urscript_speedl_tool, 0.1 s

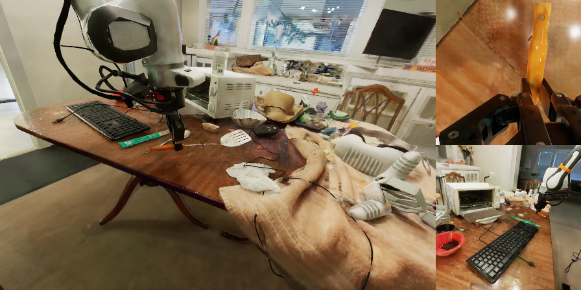R -94 249 470, 11 99 5, -40 0 92, 16. Camera 294, 4 45 89, 100 -9 0

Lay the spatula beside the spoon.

speedl(in_tool([-0.003, 0.002, -0.005, 0.00, 0.00, 0.00]), a=5)
rq_move(254)
